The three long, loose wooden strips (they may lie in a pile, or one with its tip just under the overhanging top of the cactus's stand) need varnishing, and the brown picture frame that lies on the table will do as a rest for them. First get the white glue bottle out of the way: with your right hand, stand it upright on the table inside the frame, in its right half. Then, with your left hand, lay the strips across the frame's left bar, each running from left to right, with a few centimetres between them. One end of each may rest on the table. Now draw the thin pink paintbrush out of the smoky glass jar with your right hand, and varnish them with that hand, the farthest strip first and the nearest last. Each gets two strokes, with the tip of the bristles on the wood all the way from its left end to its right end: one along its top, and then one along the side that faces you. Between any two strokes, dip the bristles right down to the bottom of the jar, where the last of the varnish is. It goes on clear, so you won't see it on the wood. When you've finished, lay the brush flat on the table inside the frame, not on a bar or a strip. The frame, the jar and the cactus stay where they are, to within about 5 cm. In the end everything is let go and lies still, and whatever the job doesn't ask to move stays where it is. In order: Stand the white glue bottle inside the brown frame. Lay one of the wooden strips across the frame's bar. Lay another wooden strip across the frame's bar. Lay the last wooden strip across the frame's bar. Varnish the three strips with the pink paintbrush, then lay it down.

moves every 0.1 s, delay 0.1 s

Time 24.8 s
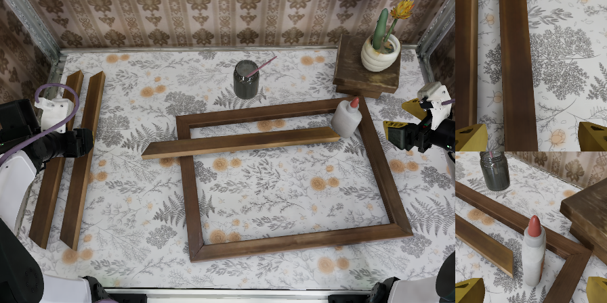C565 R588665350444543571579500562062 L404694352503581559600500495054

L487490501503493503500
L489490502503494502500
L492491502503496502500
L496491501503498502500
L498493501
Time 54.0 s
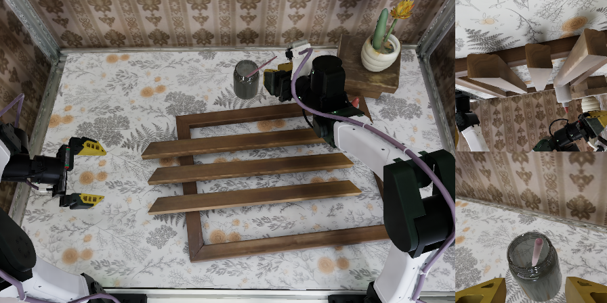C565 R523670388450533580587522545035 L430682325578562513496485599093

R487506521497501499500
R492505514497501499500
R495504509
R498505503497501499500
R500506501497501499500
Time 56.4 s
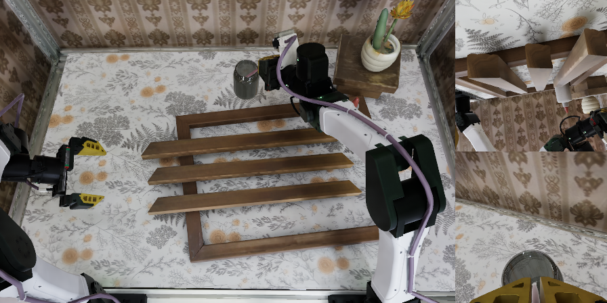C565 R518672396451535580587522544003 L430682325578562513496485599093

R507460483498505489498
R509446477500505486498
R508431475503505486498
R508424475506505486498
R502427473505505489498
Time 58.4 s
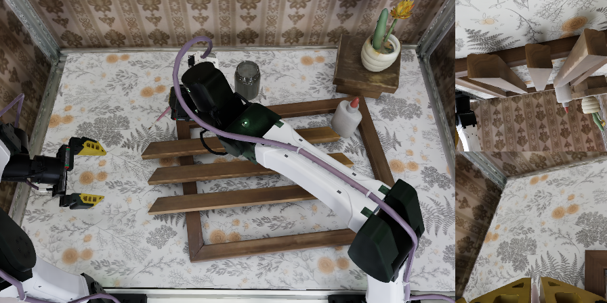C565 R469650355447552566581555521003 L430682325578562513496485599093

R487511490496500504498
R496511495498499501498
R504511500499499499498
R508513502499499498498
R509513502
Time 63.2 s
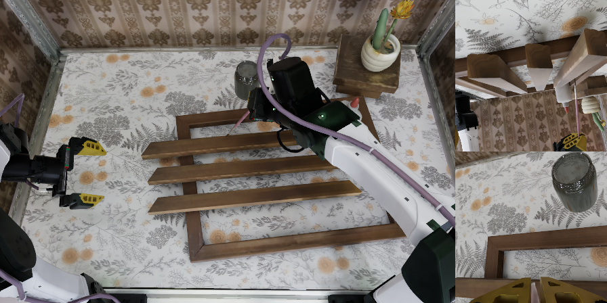C565 R516660359466567566592538508003 L430682325578562513496485599093

R541515496494498490497
R540516495494497490498
R540516495494497490497
R539516494494497491497
R538515494494497491497
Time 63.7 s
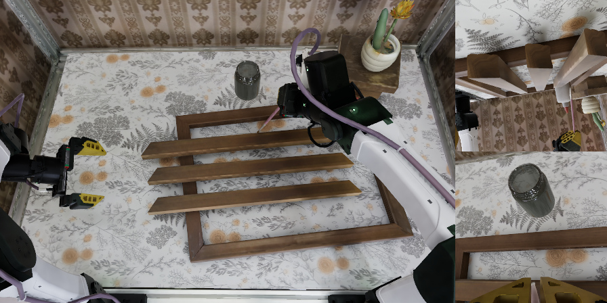C565 R532660362473569567595529508003 L430682325578562513496485599093

R538516493494497491497
R538515493495496492497
R538515493494496492497
R538515494494496492498
R536515495494496492497
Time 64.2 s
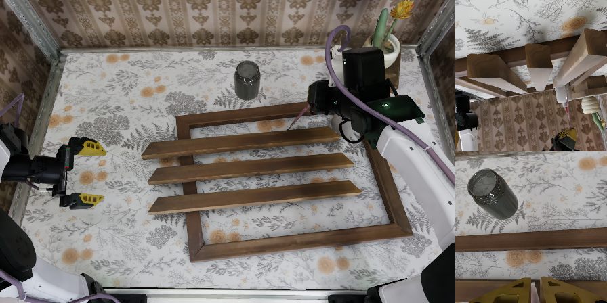C565 R547660363479570568597522507003 L430682325578562513496485599093

R535515494494497493497
R536515494494497493497
R534514493494497494497
R532514493494497494497
R528514493494497495497
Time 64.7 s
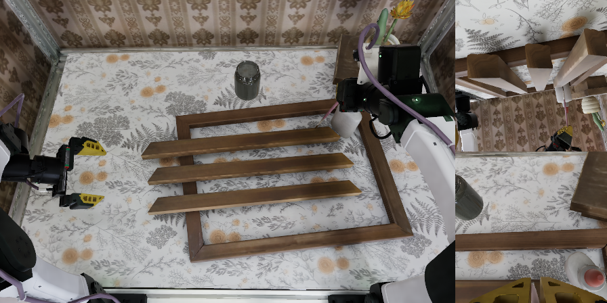C565 R563661365485571569599514507003 L430682325578562513496485599093

R525513494494497496497
R520509492492498498497
R515504490490498499497
R509495491491498500497
R505488495493498501497
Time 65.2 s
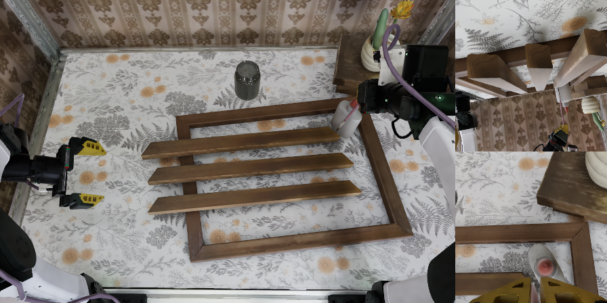C565 R574660364489573568599509506003 L430682325578562513496485599093

R502492498494498502497
R501499499494499502497
R500508499493499502497
R499512498493499502497
R499513499493499501497
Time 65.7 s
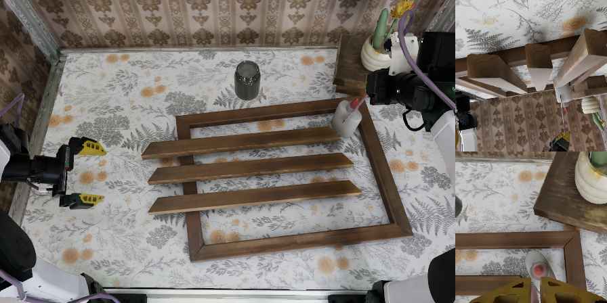C565 R575653365489571569599508507003 L430682325578562513496485599093

R499513499493499501497
R499513499493499501497
R499513499493499502497
R499512500494499502497
R499510499495500501497
R499506499497500501497
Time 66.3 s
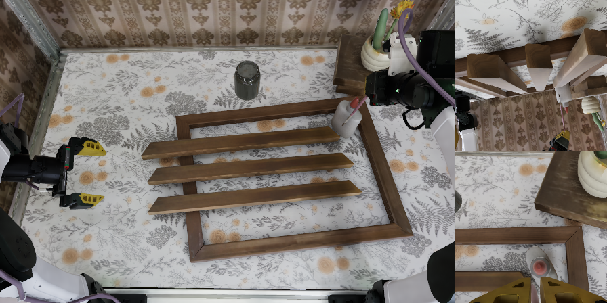C565 R575655365488574566599510507003 L430682325578562513496485599093

hold
hold
hold
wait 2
R479486505504499500497
R458473509509498500497
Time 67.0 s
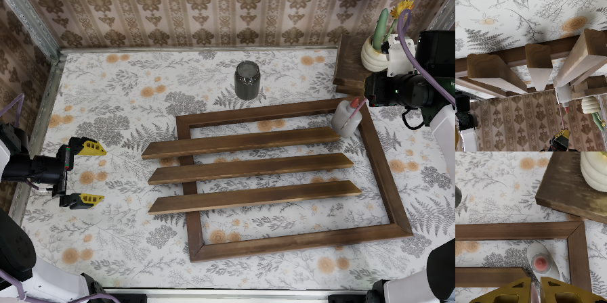C565 R575656364487575565599510507003 L430682325578562513496485599093

R440464518514496500497
R434460525518495500497
R438461532521496500497
R441465537522497501497
R440470538522497501497
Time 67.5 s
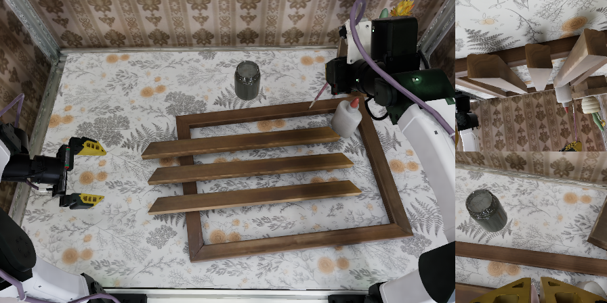C565 R550645369478565572597509522003 L430682325578562513496485599093

R439469538522496501497
R440467537523496502497
R441466536523496502497
R450478532519497502497
R457490530515498501497
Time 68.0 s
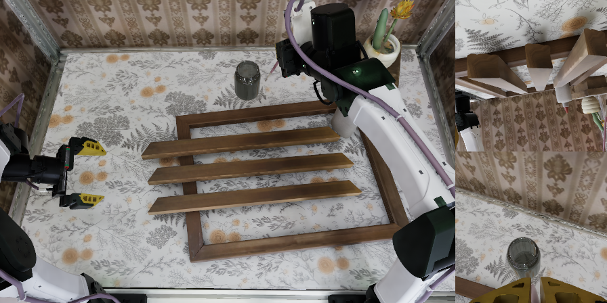C565 R524640381468551580594504535003 L430682325578562513496485599093

R471507526509500499497
R480517524505501498497
R487524522502502498497
R490525521501502497497
R490525520500502497497
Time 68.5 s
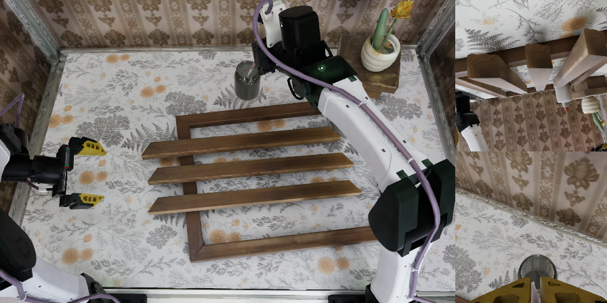C565 R514650389466551579593502538003 L430682325578562513496485599093

R490526519500502497497
R491525517500502497497
R492527516499502497497
R492522514500502497497
R493517512500501497497
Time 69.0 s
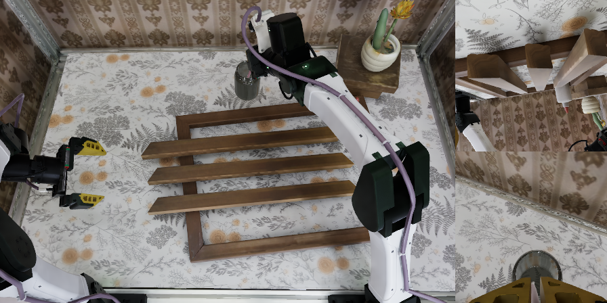C565 R511664395468557575593502537003 L430682325578562513496485599093

R495511508501501498497
R496507506502501498497
R497504504502501498497
R496503504502501498497
R497503504502501498497
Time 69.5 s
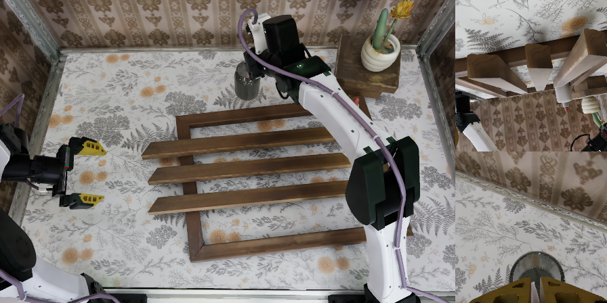C565 R511667397469558575593502537003 L430682325578562513496485599093

R497503503502501498497
R497502503502501498497
R497502503502501498497
R497501502
R497500501
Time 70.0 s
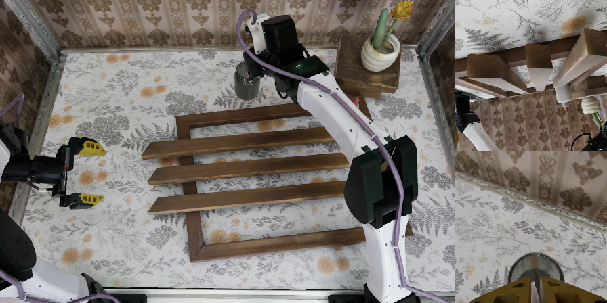C565 R511667398469558575593501537003 L430682325578562513496485599093

R498499501
R499499502
R500499502
R500499502
hold
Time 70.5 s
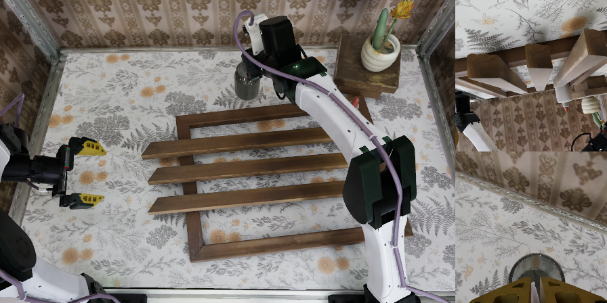C565 R510667398470558576593500537003 L430682325578562513496485599093

hold
hold
hold
hold
hold
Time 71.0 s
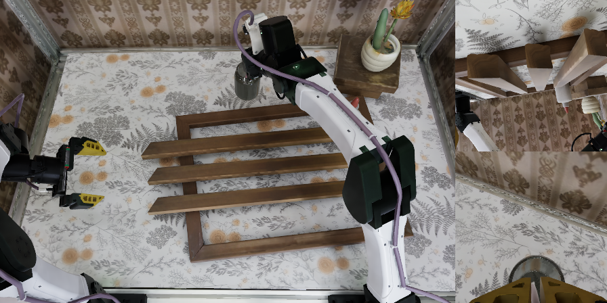C565 R510667398470557576593500537003 L430682325578562513496485599093

hold
R504475492504500502497
R508450483509500504497
R512433475511500505497
R514412470514500507497
R507403467517499508497
R501411463517498508497
R482438455513496506497
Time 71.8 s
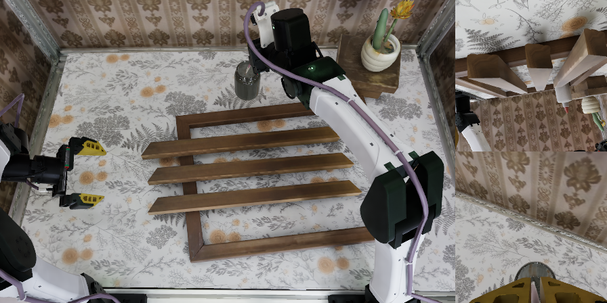C565 R513648391467547582593500537003 L430682325578562513496485599093

R466461450510493505497
R451483444507491504497
R447493441505490503497
R447493441506490504497
R449488443507490505497
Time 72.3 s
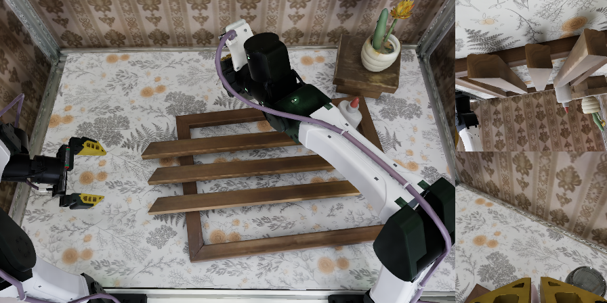C565 R490645368454541579586498552003 L430682325578562513496485599093

R451484444507491506497
R451482445507491506497
R451484445506491507497
R450487445505491506497
R452493448504491505497
